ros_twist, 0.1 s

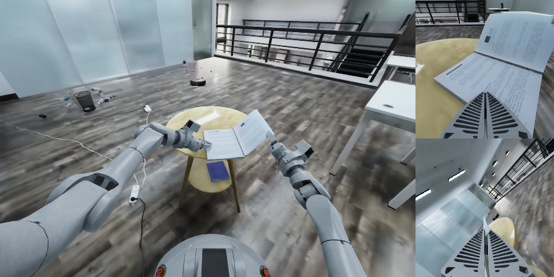R 548 -267 131, 99 11 0, 8 -66 -74, 3. L 594 17 28, 53 -63 -57, -76 -64 -1, 0. Base. Camera -112 26 584, 81 0 -59, 1 -100 0

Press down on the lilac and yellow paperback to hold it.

right_twist: {linear: {x: 0.004, y: -0.039, z: -0.041}, angular: {x: 0.31, y: 0.04, z: -0.04}}
right_gripper: {position: 0.001}
left_twist: {linear: {x: 0.000, y: 0.000, z: 0.000}, angular: {x: 0.00, y: 0.00, z: 0.00}}
left_gripper: {position: 0.000}
cmd_vel: {linear: {x: 0.000, y: 0.000}, angular: {z: 0.00}}
